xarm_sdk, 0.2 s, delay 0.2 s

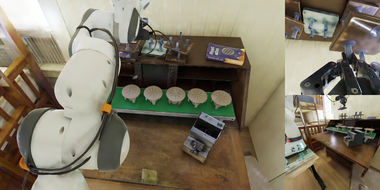R 788 -200 468, 65 -11 -75, 14 99 -3, 13. Camera -18 -202 947, 64 -1 -77, -6 -100 -4
arm.set_servo_cartesian([787.7, -200.2, 468.4, -178.1, 41.4, 173.2])
arm.set_gripper_position(130)

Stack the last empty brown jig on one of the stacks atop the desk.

arm.set_servo_cartesian([864.8, -201.6, 444.0, -179.9, 42.1, 176.8])
arm.set_gripper_position(0)
